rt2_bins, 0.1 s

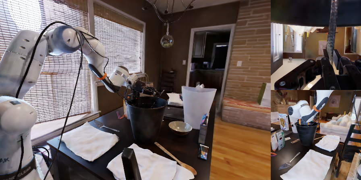R 691 -141 332, 22 -94 -27, 97 24 -2, 15. Camera 7 -598 541, 70 68 -22, 70 -72 1

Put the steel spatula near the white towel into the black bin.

0 128 128 128 128 128 128 254
